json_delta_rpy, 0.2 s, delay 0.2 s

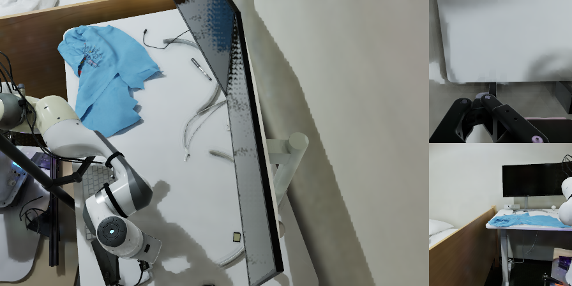R 650 -321 9, 2 4 -100, -50 86 2, 70. Camera 897 -507 1156, -3 46 -89, 100 5 -1

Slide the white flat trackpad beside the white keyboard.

{"arm": {"position": {"x": -12.3, "y": -9.4, "z": 0.3}, "rotation": {"roll": -0.7, "pitch": 1.7, "yaw": -3.8}, "grip": 0.79}}
